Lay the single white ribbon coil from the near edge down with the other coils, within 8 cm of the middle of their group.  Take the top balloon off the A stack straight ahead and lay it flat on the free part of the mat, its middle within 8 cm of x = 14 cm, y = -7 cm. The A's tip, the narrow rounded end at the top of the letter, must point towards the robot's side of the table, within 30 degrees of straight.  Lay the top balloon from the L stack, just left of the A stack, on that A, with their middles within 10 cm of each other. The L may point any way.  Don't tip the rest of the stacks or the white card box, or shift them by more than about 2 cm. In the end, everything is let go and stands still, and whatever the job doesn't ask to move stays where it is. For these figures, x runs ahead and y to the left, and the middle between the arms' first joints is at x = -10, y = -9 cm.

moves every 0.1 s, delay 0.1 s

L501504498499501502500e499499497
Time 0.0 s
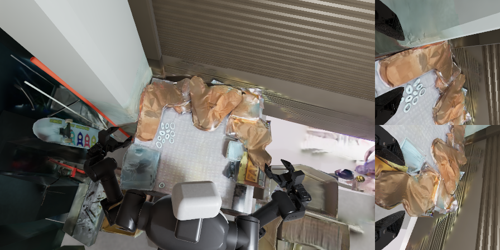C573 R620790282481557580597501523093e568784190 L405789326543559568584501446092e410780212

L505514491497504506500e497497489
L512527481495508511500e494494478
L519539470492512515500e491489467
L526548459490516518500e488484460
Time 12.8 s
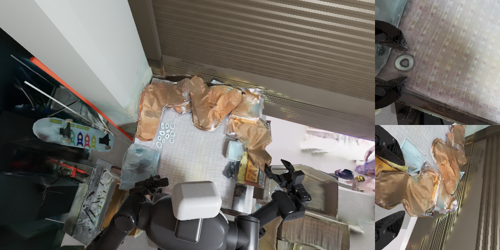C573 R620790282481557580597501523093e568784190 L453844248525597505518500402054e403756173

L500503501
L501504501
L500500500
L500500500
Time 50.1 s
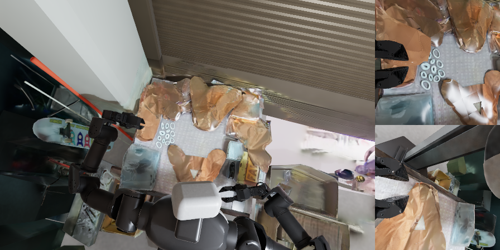C573 R544811232424564488483499599029e621727171 L430790333543590508478519404010e378745246

L522456507500502499490
L525457507e501475524
L530459506499503499490e504475526
L529461505499504500490
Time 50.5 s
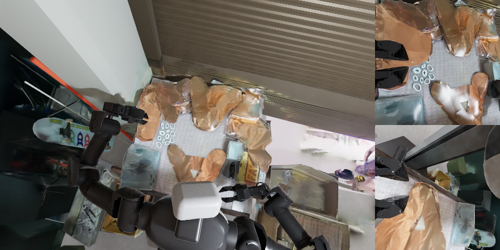C573 R544811232424564488483499599029e621727171 L439771336544590505476517404010e379738257

L536464504499504499490
L539466503499504499490
L542468502499505498490e519485530
L543469502499504498490e518481528
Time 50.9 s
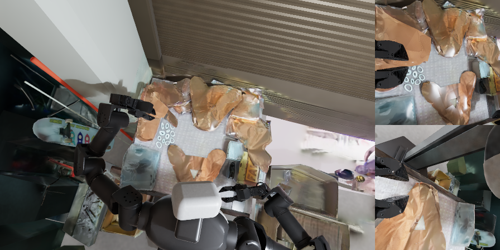C573 R544811232424564488483499599029e621727171 L453757337545589500471515405010e387734269

L540471501499503499490
L543472500498504499490
L543472500498504499491
L543472500499504499491
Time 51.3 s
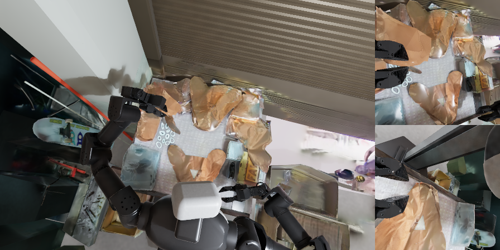C573 R544811232424564488483499599029e621727171 L470745337547588496467513406010e396728280

L542472500499504499491
L542472499498504499491
L542472500498503499491
L542472500498503499491
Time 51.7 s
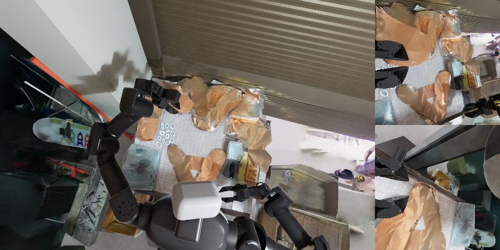C573 R544811232424564488483499599029e621727171 L487734337548587491463511408010e407718288

L542472499498504499491
L542472500499504499491
L542472500499503499491
L542472499498503499491e535468506
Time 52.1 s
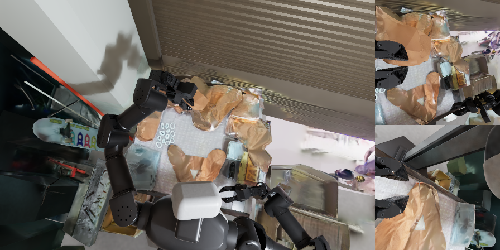C573 R544811232424564488483499599029e621727171 L504723336549586487458509410010e420709294

L525483499e520478502
L507494502
hold
hold
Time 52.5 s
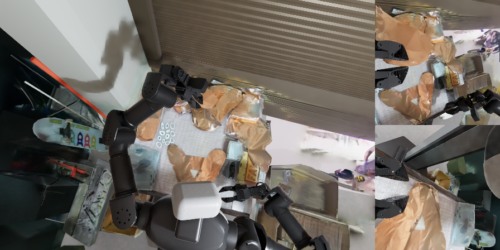C573 R544811232424564488483499599029e621727171 L512718336549586484457508410010e428701295

hold
hold
hold
hold
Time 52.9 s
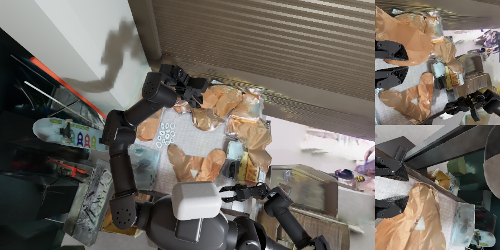C573 R544811232424564488483499599029e621727171 L512718336549586484457508410010e428701295

hold
hold
hold
hold
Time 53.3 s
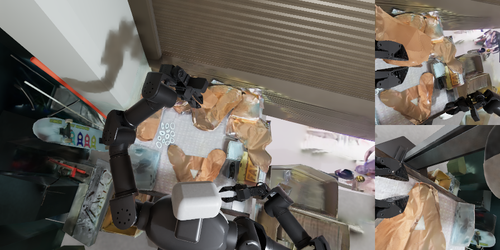C573 R544811232424564488483499599029e621727171 L512718336549586484457508410010e428701295

hold
hold
hold
hold
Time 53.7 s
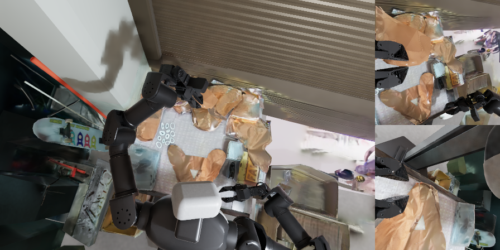C573 R544811232424564488483499599029e621727171 L512718336549586484457508410009e428701295

hold
hold
hold
hold
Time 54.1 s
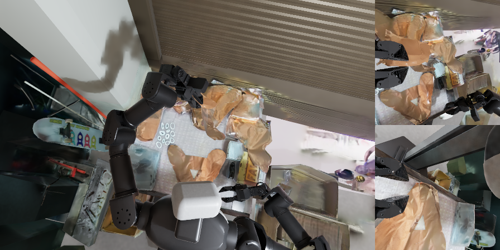C573 R544811232424564488483499599029e621727171 L512718336549586484457508410009e428701295

hold
hold
hold
hold
